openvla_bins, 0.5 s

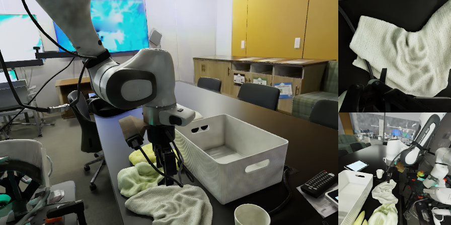R -13 180 617, 5 95 31, -30 -28 91, 89. Camera 520, -6 -95 -30

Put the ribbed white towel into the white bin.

132 163 148 128 128 128 254
